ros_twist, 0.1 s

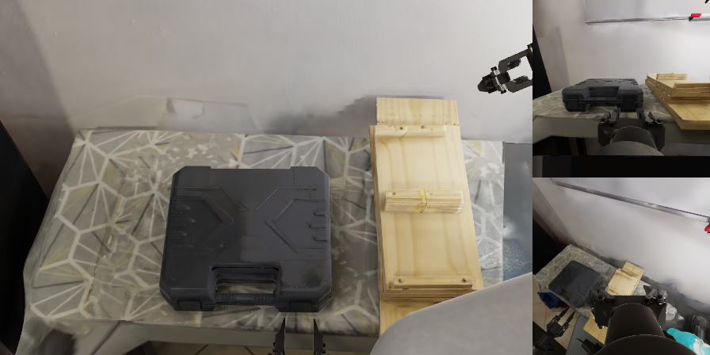R 412 -206 359, 53 10 -84, 15 -99 -2, 89. L 326 92 28, 92 -34 -19, -35 -94 0, 43. Camera -49 230 994, 54 -15 -83, -31 -95 -4

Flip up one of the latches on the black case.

right_twist: {linear: {x: 0.000, y: 0.000, z: 0.000}, angular: {x: 0.00, y: 0.00, z: 0.00}}
right_gripper: {position: 0.089}
left_twist: {linear: {x: 0.028, y: -0.003, z: 0.002}, angular: {x: 0.00, y: 0.00, z: 0.00}}
left_gripper: {position: 0.043}
